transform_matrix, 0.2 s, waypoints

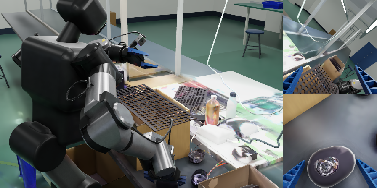R 164 -378 24, 51 29 -81, 50 -87 0, 98. L 397 -88 415, 14 -99 1, -71 -10 70, 100. Camera -689 -1035 844, 68 63 -38, 68 -73 0
right matrix: 0.702 0.501 0.507 0.164 0.406 -0.866 0.293 -0.378 0.586 0.000 -0.810 0.024; gripper: 0.098
left matrix: 0.689 -0.711 0.140 0.397 0.103 -0.095 -0.990 -0.088 0.717 0.697 0.007 0.415; gripper: 0.100

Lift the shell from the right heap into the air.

right matrix: 0.702 0.500 0.507 0.164 0.405 -0.866 0.292 -0.379 0.585 0.000 -0.811 0.023; gripper: 0.100
left matrix: 0.690 -0.710 0.140 0.397 0.103 -0.094 -0.990 -0.088 0.717 0.698 0.008 0.415; gripper: 0.101
